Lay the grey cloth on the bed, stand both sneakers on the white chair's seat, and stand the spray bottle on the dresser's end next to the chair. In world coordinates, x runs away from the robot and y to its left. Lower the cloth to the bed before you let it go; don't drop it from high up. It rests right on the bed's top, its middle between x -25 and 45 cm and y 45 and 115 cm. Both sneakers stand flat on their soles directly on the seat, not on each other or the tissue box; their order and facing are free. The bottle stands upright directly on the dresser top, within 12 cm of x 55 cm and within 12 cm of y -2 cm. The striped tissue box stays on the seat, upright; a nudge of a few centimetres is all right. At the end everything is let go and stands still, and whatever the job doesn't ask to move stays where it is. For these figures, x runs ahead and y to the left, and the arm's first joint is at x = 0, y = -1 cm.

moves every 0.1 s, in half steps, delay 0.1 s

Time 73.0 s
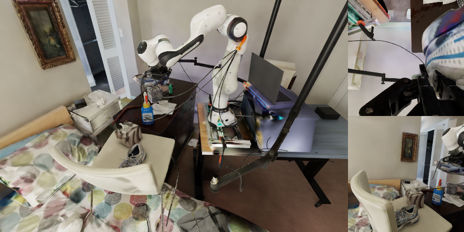C538 R492626523532569564409505541009e579546508

R484516331502450480491
R478530331504450479491
R475538328505452477491
R471552330508450477491
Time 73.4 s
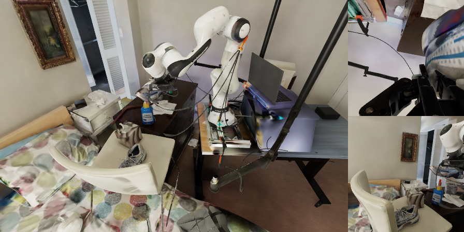C538 R493628497520565573402513515009e576547503

R470564331509450476491
R467580340514446477491
R462592348515444478491
R459608360518446481491
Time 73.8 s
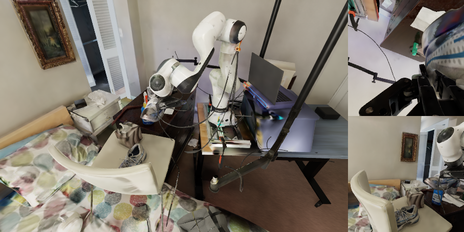C538 R493638473506560580404524489009e566550494

R458620364516446483491
R453628375514452485491
R451634383512456487491
R449636400507470493491
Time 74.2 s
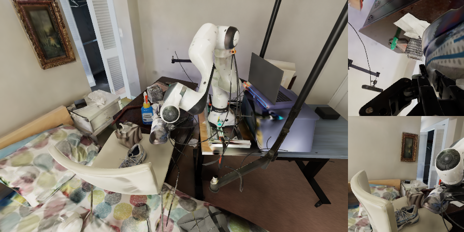C538 R491654456489552585411534468009e554558483

R448636412501484496491
R447634425499492499491
R446632432
R452618446
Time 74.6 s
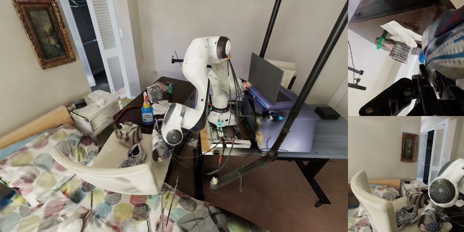C538 R487672447485550585415538463009e544568473

R459604456
R467588466496500504491
R472574471496500504491
R477566475495498506491
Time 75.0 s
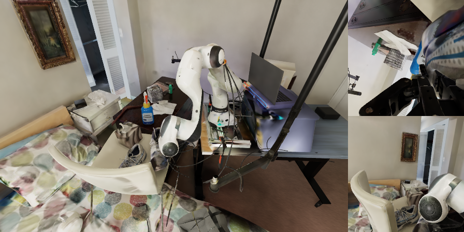C538 R485684443486550585415539464009e538576468

R478564479495498506491
R481550482496498504491
R481538485497498506491
R481530485497496506491
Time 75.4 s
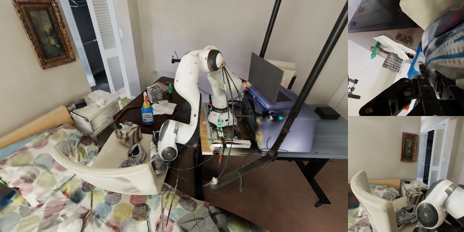C538 R484688443487550585415539464009e537579466

R481526485497496506491
R483524486496496504491
R483524486496498504491
R484522491
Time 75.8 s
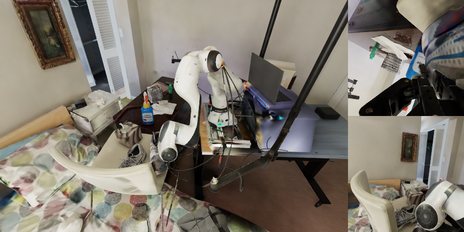C538 R483689442486551585415537463009e536580466

R488518492
R490516493
R491516495
R491514495
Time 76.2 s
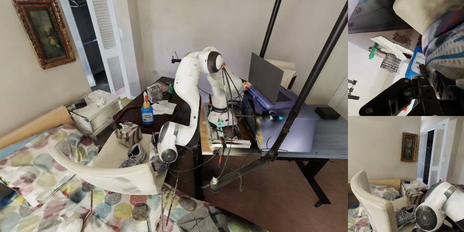C538 R483690442485550585414537463009e536580465

R491514495
R491514495
R491512495
R494506497497498500514
R499500501497498500506
R499500501497498500521
R503498506499500499513
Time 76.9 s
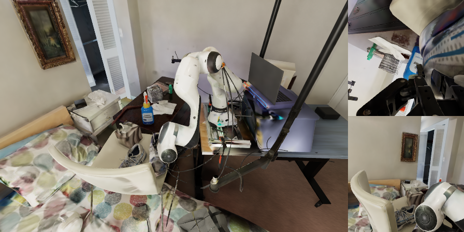C538 R482690441484551584415536462017e536580465

R506498505499500499513
R507498507
R509496508
R509496508
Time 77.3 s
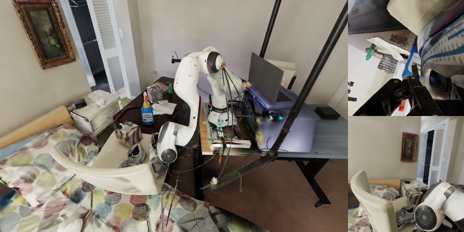C538 R482690441484552584415535462030e536580465

R509496508
R509496508
R509496508
R510496507
R510496507
R504476498
R497458489
R497438486
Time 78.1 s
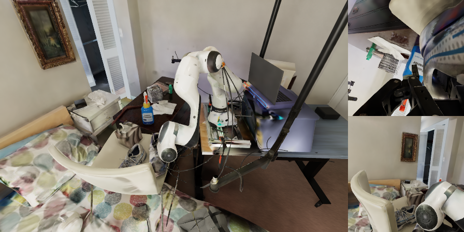C538 R482688441484552584414535462030e537579466

R498422487
R510402498503504497500
R521388509503508497500
R536376523504510496500
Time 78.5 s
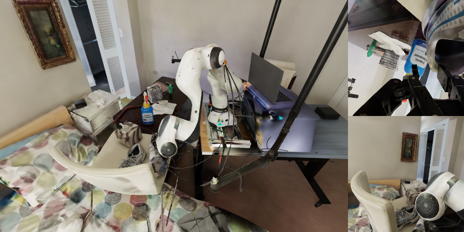C538 R482677440484552584414534463030e541573469

R545372534503510494500
R558372552503508494500
R567376566503508497500
R570392572503508497500
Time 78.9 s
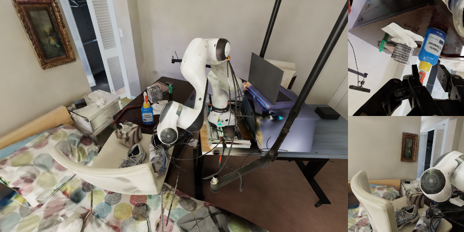C538 R488659445489552584412534468030e548564475

R569406573503506497500
R555428561503504497500
R545446548
R529466530
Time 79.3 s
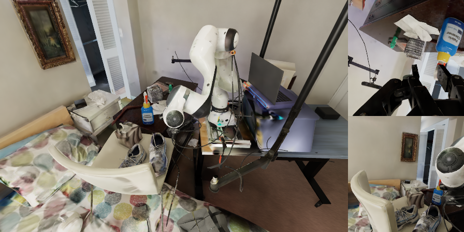C538 R496647454492552585410533471030e557556483

R517480516
R509490505
R503494500503500494500
R501494499
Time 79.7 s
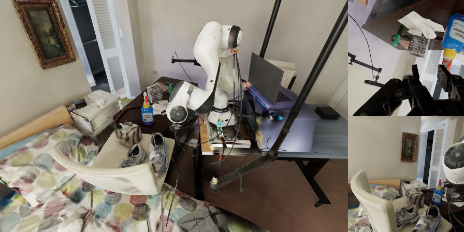C538 R498645456492552585411534471030e560554485

R500494497
R500496494
R498496493
R498498493
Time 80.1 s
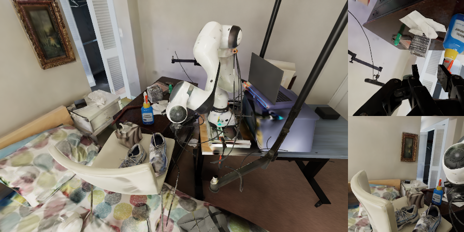C538 R499645457492551586411536471030e560554485

R497498492
R497500494
R497502494
R498504496
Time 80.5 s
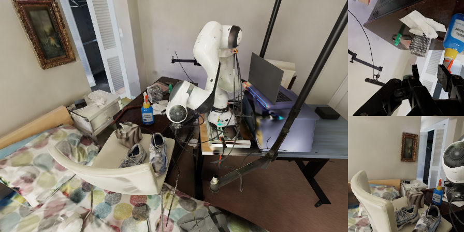C538 R499644456493551586411536471030e560554485

R499504499
hold
hold
hold
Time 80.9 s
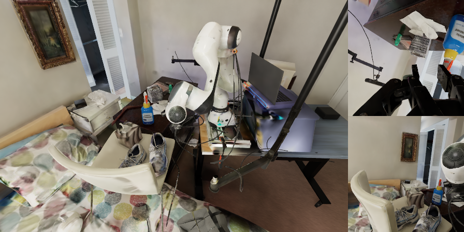C538 R498645456493551586411536471030e559555484

hold
hold
R500500500499500501540
R500500500499500501540
R500500500499500501540
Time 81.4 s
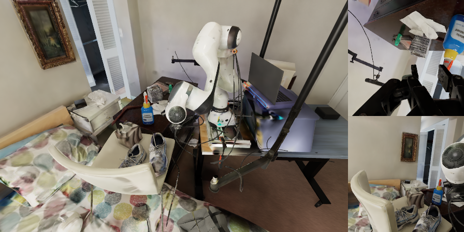C538 R498645456493551586411536471045e559555484

R500500500499500501540
R500500500499500501535
R500500500499500501527
R500500500499500501518
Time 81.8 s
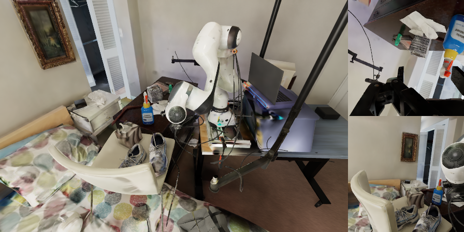C538 R498645456493551586411536471078e559555484

R500500500499500501510
hold
hold
hold
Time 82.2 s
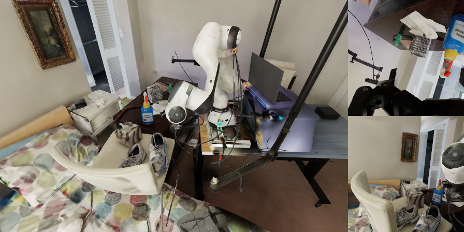C538 R498644456493551586411536471084e559555484

hold
hold
hold
hold
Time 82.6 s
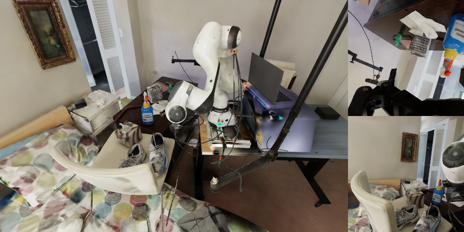C538 R498644456493551586411536471084e559554485

hold
hold
hold
hold
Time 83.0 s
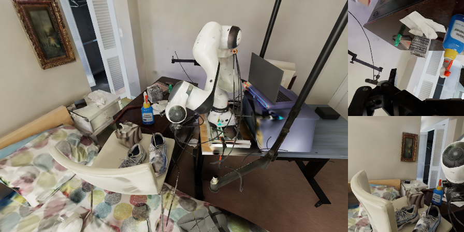C538 R498644456493552585411536471084e559554485

hold
hold
hold
hold
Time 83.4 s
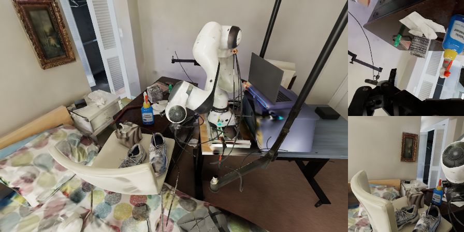C538 R498644456493552585411536471084e559554485

done
